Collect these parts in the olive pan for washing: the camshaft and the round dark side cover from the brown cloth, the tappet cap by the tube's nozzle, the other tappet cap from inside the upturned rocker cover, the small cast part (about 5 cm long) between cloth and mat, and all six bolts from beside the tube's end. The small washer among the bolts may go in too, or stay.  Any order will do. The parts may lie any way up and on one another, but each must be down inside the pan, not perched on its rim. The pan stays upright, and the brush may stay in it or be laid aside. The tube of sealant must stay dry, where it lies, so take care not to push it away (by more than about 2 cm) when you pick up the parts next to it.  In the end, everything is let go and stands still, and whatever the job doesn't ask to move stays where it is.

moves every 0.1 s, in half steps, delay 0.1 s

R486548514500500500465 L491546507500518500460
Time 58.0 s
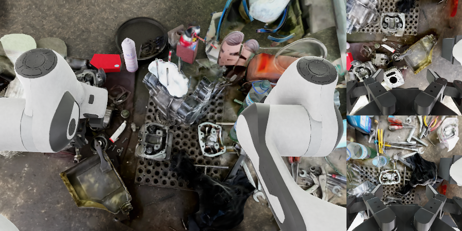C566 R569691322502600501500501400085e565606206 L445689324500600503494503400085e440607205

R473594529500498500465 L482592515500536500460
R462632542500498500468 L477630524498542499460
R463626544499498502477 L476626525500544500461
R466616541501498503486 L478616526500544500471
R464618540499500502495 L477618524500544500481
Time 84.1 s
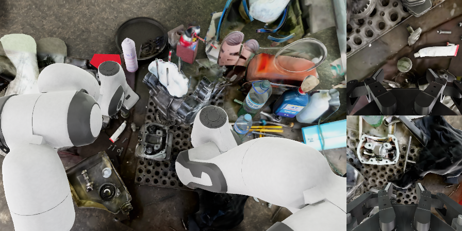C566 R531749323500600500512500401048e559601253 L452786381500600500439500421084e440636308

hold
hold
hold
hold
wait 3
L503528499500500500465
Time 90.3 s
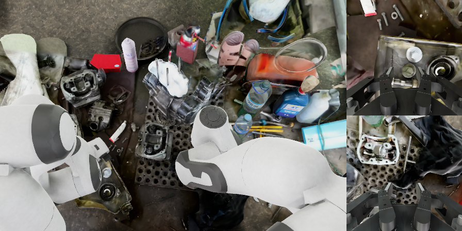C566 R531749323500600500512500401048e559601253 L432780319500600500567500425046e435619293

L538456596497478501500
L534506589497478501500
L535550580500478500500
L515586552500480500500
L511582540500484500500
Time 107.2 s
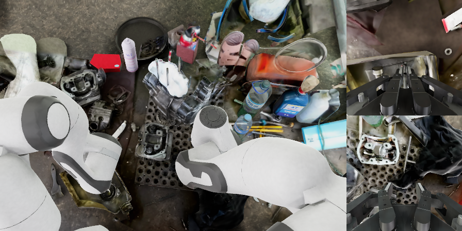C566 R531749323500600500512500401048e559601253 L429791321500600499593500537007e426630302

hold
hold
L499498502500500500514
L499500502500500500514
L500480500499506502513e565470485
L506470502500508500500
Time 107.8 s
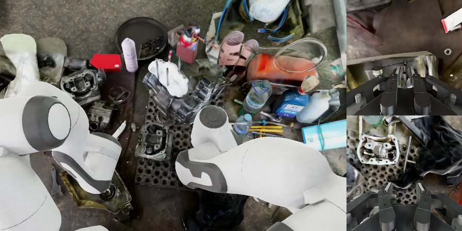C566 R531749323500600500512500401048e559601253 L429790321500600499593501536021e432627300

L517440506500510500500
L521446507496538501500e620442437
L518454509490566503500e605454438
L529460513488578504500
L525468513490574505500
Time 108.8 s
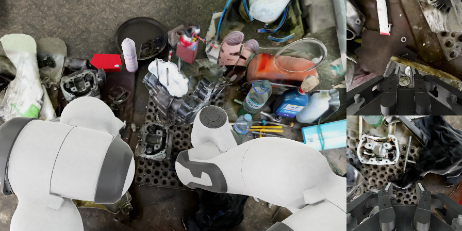C566 R531749323500600500512500401048e559601253 L444774328490599491572501430021e462615284

L525532519492558504500
L514566514495532502500
L503584510500506500500
L495558502
L500518506
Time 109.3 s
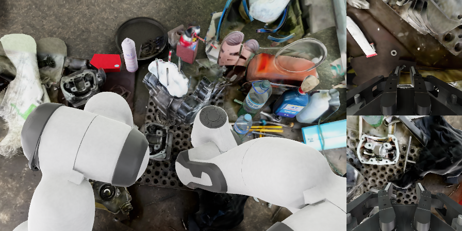C566 R531749323500600500512500401048e559601253 L446789329486599490552499415021e466623292

L508488507
L502494501
L494502498
hold
L503498503
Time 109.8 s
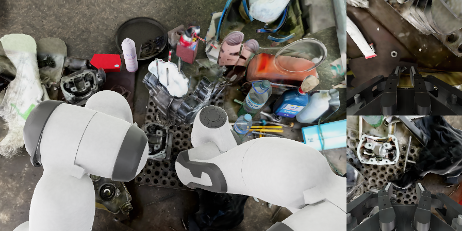C566 R531749323500600500512500401048e559601253 L447788330487599491552499415021e465625294

hold
hold
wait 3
L494520498
L491542497500502500500
L491548497
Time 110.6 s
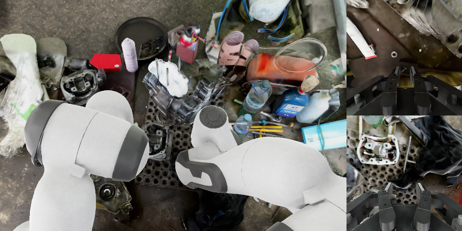C566 R531749323500600500512500401048e559601253 L446791329487599491552499414021e465626295

L496536501
L502514501
L500510500
L498508499
L501506503
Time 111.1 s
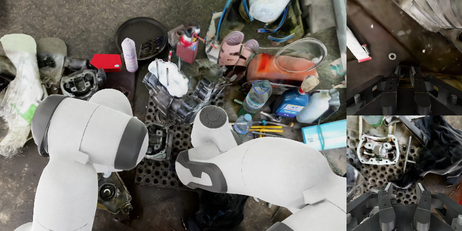C566 R531749323500600500512500401048e559601253 L445796329486599491552499414021e464631300

hold
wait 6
L498504499
L498506499502502501500
L498506499
L498506499
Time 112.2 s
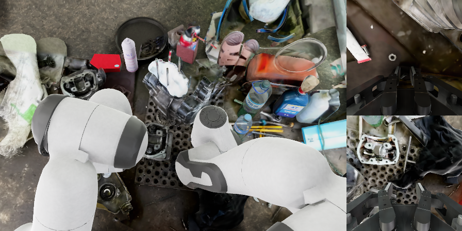C566 R531749323500600500512500401048e559601253 L446796329486599492551500414021e464632301

L498506499
L498506499
L498506499
L498506499
L498506499
L498506499
L498506499500500500479
L498504499500500500479
L498502499500500500483
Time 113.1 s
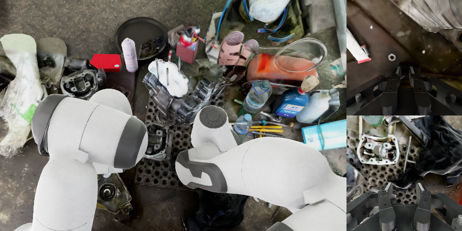C566 R531749323500600500512500401048e559601253 L446796328487599492551499414007e464631301

L491502507500500500493
L504490514500500500495
L516476521500500500495
L522434516
L520400505
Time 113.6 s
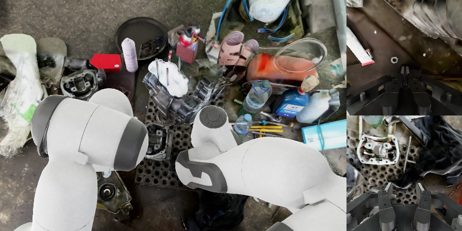C566 R531749323500600500512500401048e559601253 L449791332487599492551500414001e464627296

L493398489498520499500
L474418478499540497500
L500500500500500500499
L500500500500500500499
L509508503497512501499
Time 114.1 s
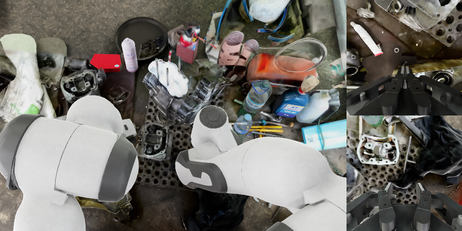C566 R531749323500600500512500401048e559601253 L449778332487599493540499408001e462615284

L489484490
L491488495
hold
L503502499
hold
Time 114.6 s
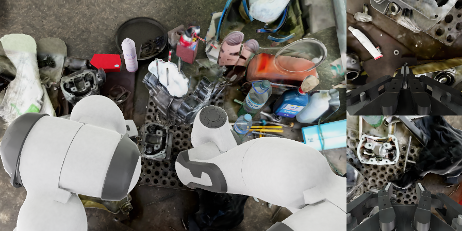C566 R531749323500600500512500401048e559601253 L448776331487599494538499407001e463616284

hold
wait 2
L497510503499494504537
L494522506497488508537
L492538510495484513533
L492544510495480515524
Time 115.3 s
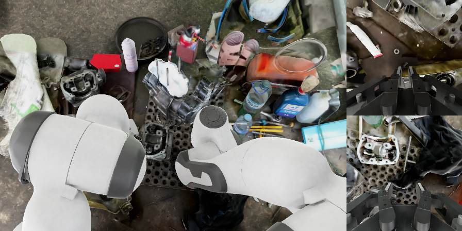C566 R531749323500600500512500401048e559601253 L446780332483598491545499411024e466620288

L490552505497486509514
L487558502497494503505
L484556497
L488548498
L498530499
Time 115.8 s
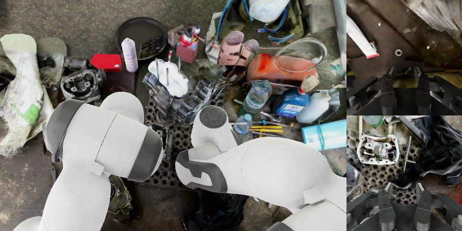C566 R531749323500600500512500401048e559601253 L443794331479597487551499414038e472631297

L499520497
L500508500
hold
hold
hold
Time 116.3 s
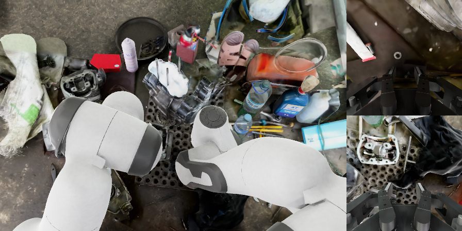C566 R531749323500600500512500401048e559601253 L443796331479597487551499414038e472633299

L500502500502500501462
L500500500502500501462
L500500500500500500466
L496500505500500500476
L496500505500500500486
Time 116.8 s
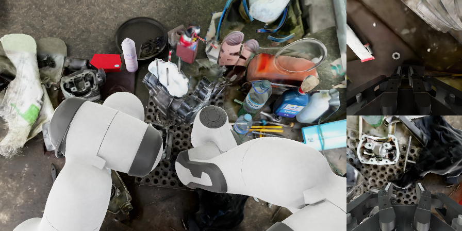C566 R531749323500600500512500401048e559601253 L444796332480597487551500414003e472633298

L496500501500500500495
L508484501
L517466506
L523424508
L520394505
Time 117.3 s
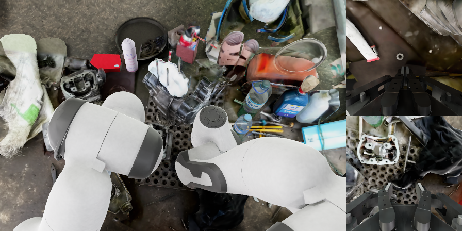C566 R531749323500600500512500401048e559601253 L446790334479597488551500414001e471628294

L496398488497520497499
L480422474498542493499
L458466462498566487499
L455492459498582482499
L455514461498586480499
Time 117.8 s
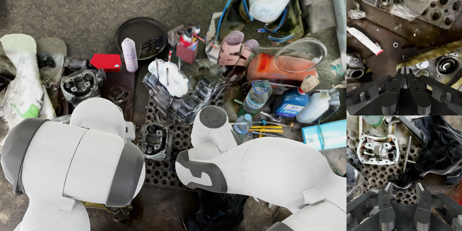C566 R531749323500600500512500401048e559601253 L440774328483598494506495400001e460615283

L460524464498586480499
L471532468498588480499
L470538472498586480499
L478548479499564485499
L484552484500542489499
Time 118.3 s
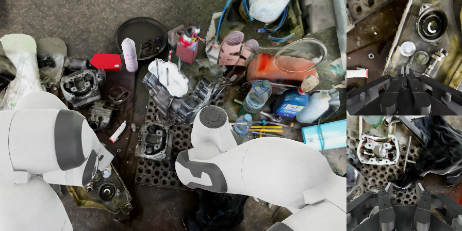C566 R531749323500600500512500401048e559601253 L430783320498600500436498423001e439618292

L499544496499520496499
L506532500
L503510503
hold
L502496501
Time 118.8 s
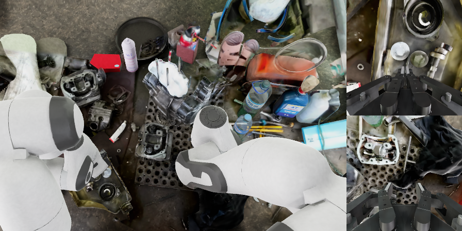C566 R531749323500600500512500401048e559601253 L429790319500600500429500429001e433626300

L502496501
L503496499
hold
hold
hold
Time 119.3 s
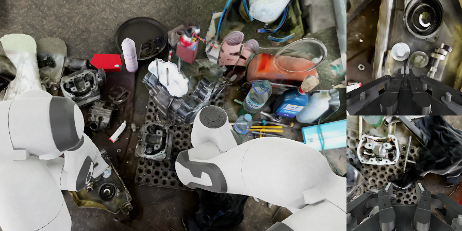C566 R531749323500600500512500401048e559601253 L430790319500600500430500429001e434624298

hold
L504468508500500500530
L508436513500498500530
L522408533500494500526
L532408547500492500517
